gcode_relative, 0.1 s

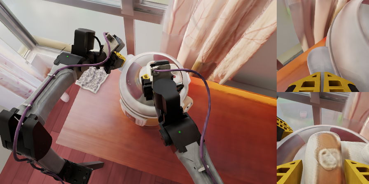R 419 25 303, 81 39 -44, 44 -90 1, 47. L 491 175 221, 54 -64 -55, -67 -72 19, 0. Camera 151 -2 839, 34 11 -93, 31 -95 0

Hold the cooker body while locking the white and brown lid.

T1 G91 G1 X1.0 Y-0.3 Z2.0 A0.3 B-0.3 C-0.4 S8.4
